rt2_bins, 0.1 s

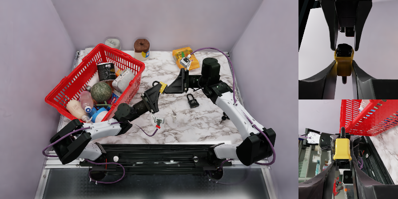R 250 -40 324, 9 98 -16, 39 -18 -90, 31. L 255 -6 322, 40 -85 33, 37 -18 -91, 25. Camera -151 56 973, 47 -2 -88, 0 -100 2

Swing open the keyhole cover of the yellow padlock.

0 128 128 128 127 128 128 206 128 128 128 128 128 128 255
